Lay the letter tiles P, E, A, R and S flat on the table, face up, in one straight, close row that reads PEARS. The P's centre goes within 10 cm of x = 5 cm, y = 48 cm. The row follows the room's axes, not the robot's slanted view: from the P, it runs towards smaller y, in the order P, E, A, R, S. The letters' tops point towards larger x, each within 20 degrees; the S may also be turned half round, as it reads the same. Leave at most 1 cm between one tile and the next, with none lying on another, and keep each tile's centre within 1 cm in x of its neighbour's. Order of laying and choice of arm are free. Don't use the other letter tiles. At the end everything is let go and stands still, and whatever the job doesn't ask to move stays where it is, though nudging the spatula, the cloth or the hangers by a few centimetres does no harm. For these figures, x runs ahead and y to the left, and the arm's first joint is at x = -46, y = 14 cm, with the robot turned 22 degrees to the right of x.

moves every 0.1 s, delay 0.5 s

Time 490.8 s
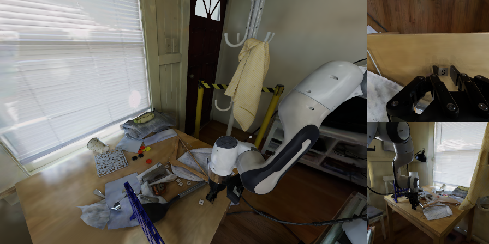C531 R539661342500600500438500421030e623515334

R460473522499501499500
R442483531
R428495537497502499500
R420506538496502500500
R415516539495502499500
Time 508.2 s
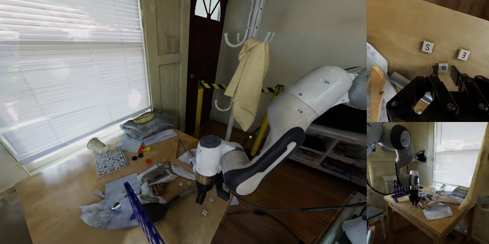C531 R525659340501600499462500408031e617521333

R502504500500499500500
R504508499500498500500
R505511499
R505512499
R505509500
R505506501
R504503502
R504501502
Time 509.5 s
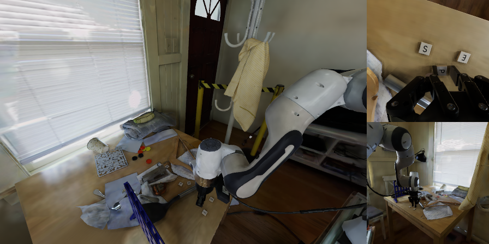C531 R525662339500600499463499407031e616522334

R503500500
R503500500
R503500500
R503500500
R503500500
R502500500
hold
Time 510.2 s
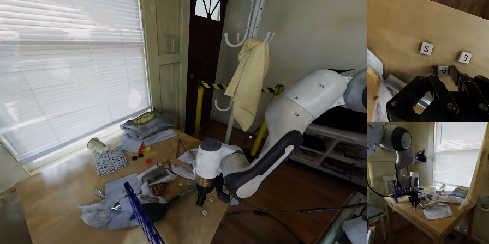C531 R525663339500600499464499407031e616522334

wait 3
R501500499500500499470
R501500499500500499470
R501500499500500499472
R500500497500500500482
R500500497500500500483
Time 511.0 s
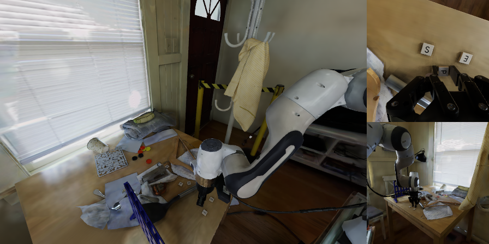C531 R525663339500600499464499407031e616522334

R500500497500500500483
R500500498500500500483
hold
hold
hold
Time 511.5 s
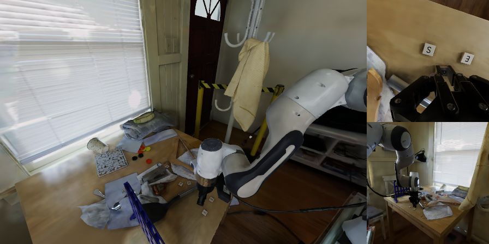C531 R526663340500600500464500407017e616522333

hold
R500492500
R500485500
R499480496500508500490
R497476492500516500490
R495477484500532500490
R494480478500544501490
R494485475500555501490
R494489475500560501490
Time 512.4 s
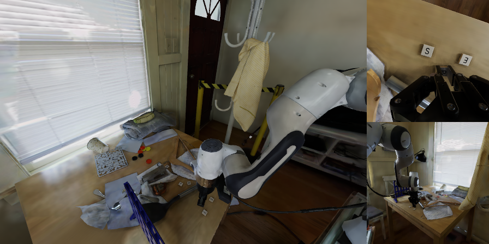C531 R526662339501600500463500407017e616521332

R493491476500563501490
R492492477500565501490
R492494481501566502490
R492497485501566502490
R493501492501564502490
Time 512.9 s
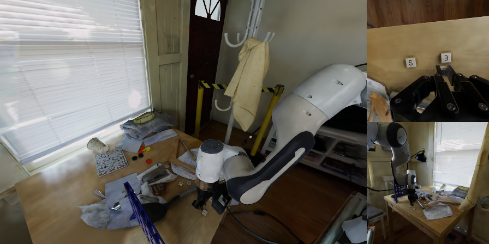C531 R525658332501600500426501432017e616518326

R493504497500562503490
R494505501500551503490
R494507503500541503490
R495508503499526503490
R495509503499515503490
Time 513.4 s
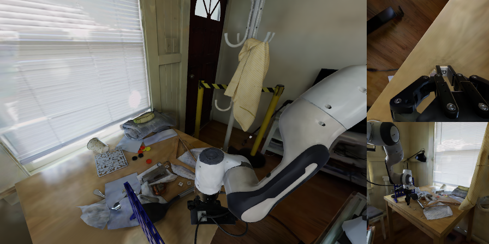C531 R524658322503600500401503515017e613517315

R496508503499507503490
R496507503499504503490
R494505502499503503490
R493503500499503502490
R493503500499502502490
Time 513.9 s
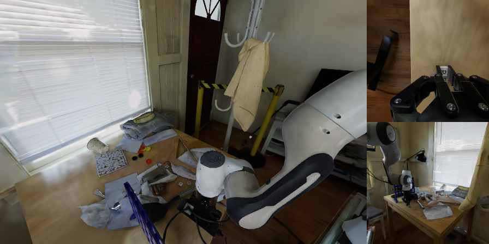C531 R525660323502600501418502558017e612517311

R493503500499502502490
R493503500499502502490
R493503500499502502490
R493503500
R494503500
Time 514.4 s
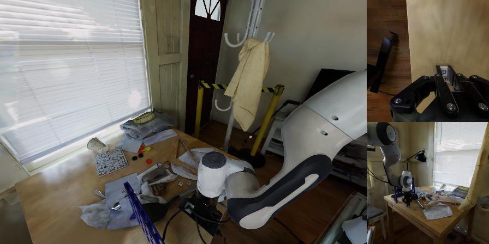C531 R526661323502600501420501560017e612518311

R495501500
R496500501
R496499501
R497499501
R498499500
hold
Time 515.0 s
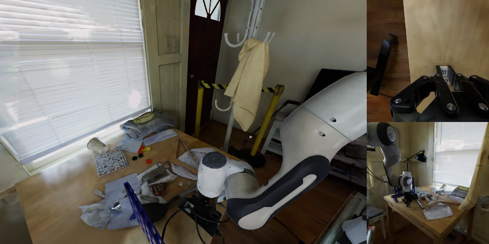C531 R525663323501600500421500562017e611518311

hold
hold
hold
hold
R501500500500500500514
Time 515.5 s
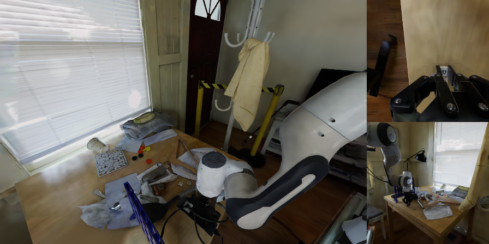C531 R524662323500600500422500562017e611519311

R501500500500500500514
R501500500500500500514
R501500500500500500506
hold
hold
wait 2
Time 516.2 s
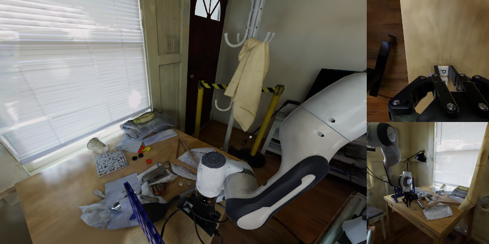C531 R524662323500600500421500562032e611518311

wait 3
R501486500
R501473500
R496465513500493500500
R493460526500487499500
R486466551500477499500
R481475572499469499500
R476486587499464499500
R472495592500461499500
R472508578500460500500
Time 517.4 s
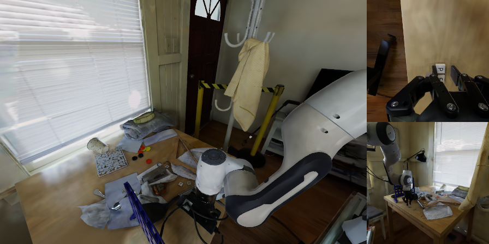C531 R523657325500600500418499558031e612517313

R473517562500459499500
R479524536500465499500
R484526518500471499500
R489524507500481500500
R492521503501489500500
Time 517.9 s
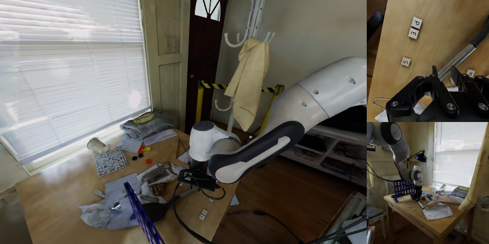C531 R518649351500600500403500523031e613519321

R493512505501495500500
R493505507501497501500
R493500507
R494499507
R495499507
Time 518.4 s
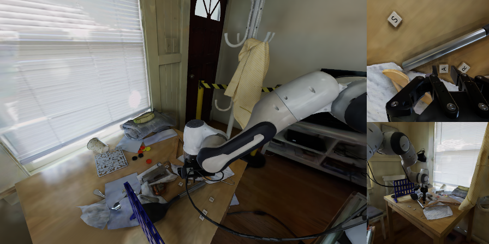C531 R513657362501600499401500486031e609529330

R496499507
R497500506
R498500504
R498501502
hold
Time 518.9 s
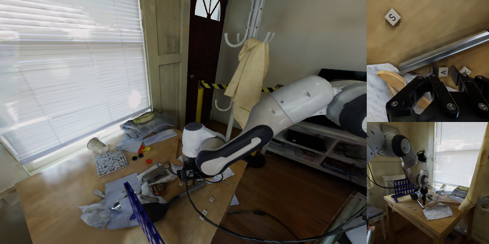C531 R513659362501600499401501483031e608531331

hold
hold
hold
hold
hold
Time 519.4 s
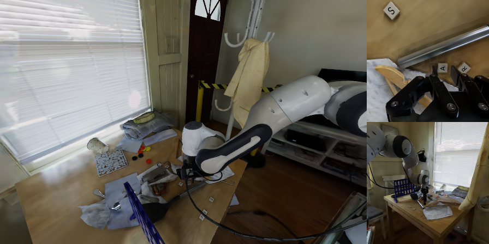C531 R512659364500600499402500482031e608532332

R502504500
R503508499
R504510499
R505511499
R504508499
R504504500
R504501500
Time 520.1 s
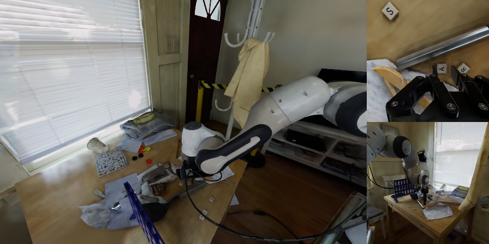C531 R511660364500600499402500482031e608532332

R504500500
R504500500
R504500500
R504500500
R504501500
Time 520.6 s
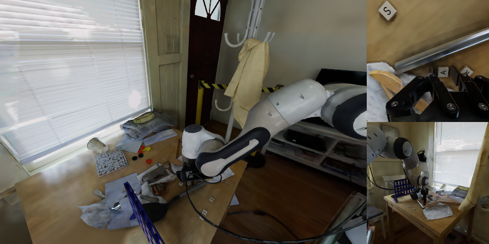C531 R512663363500600499402500483031e607533332

R504500500
R504500500
R504500500
R504500500
R504500500
R504500500
R503500499
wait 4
R500500499500500499469
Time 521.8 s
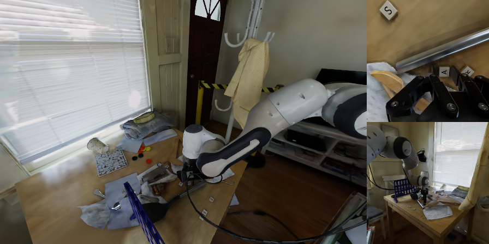C531 R512663364500600500402499483031e608533332

R500500499500500500469
R500499499500500500472
R500498498500500500482
R499498498500500500483
R499498498500500500483
R499498499500500500483
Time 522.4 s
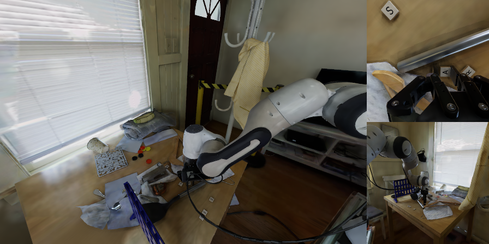C531 R513663364500600500402500483024e608533332

R499498499
R499498499
R499498499
R498498499
R498484499
R499471500
R503464495500492500490
R507461490499485499490
R516469479499467499490
R522478470499453499490
R528487464499442499490
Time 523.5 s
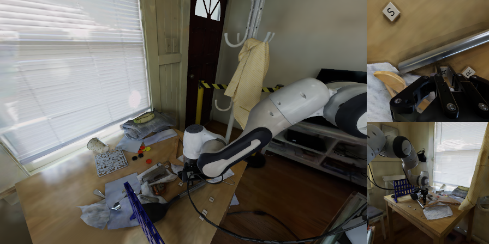C531 R513662363500600500402500482017e608531332

R531492462498436500490
R530494462498433501490
R530494463498432502490
R528493464498431502490
R526492466498431502490
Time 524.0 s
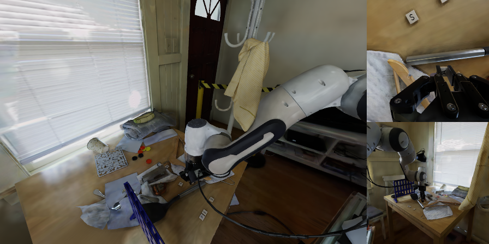C531 R516652357501600501412502453017e613524330

R520497473498431502490
R514503481498431503490
R506508492498433503490
R499512499498435503490
R493512503498447503490
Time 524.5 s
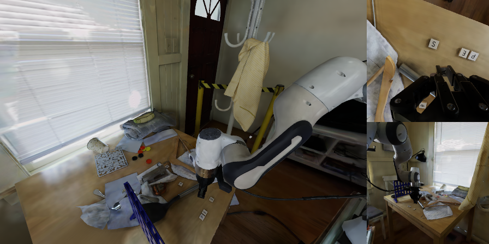C531 R527653341503600500476501403017e619516330

R488513503497458503490
R486512502497473503490
R484510502497485504490
R483508501497492504490
R483506501497495504490
